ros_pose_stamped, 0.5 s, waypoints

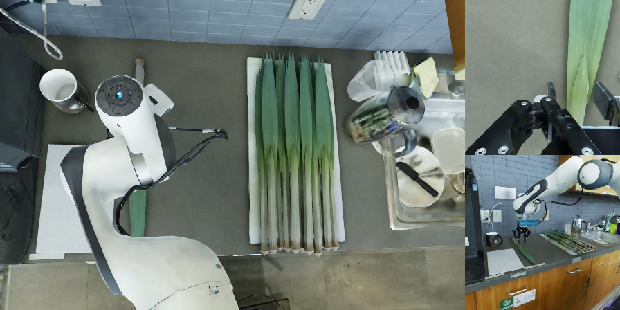R 682 225 178, 2 3 -100, 11 99 3, 45. Camera 489 141 998, 15 -16 -97, -16 -98 14
pose: {position: {x: 0.6819, y: 0.2247, z: 0.1784}, orientation: {x: 0.054, y: 0.998, z: 0.014, w: 0.009}}
gripper: {position: 0.0453}

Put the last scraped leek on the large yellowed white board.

pose: {position: {x: 0.6859, y: 0.2385, z: 0.1811}, orientation: {x: 0.064, y: 0.998, z: 0.002, w: 0.000}}
gripper: {position: 0.0454}
